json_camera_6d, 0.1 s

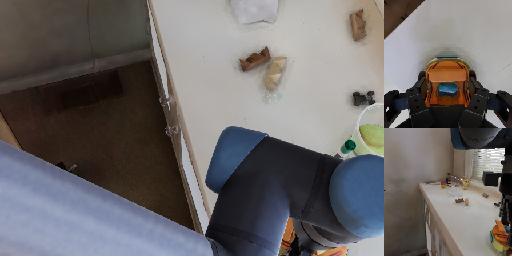R 173 166 667, 0 36 93, 40 -85 33, 62. Camera 733, 0 -35 -94
{"arm": {"position": [0.173, 0.166, 0.667], "rotation": [-0.915, -0.376, 0.149, 0.404, -0.854, 0.328], "gripper": 0.062}}

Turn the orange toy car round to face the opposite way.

{"arm": {"position": [0.172, 0.168, 0.670], "rotation": [-0.916, -0.376, 0.142, 0.402, -0.854, 0.329], "gripper": 0.022}}
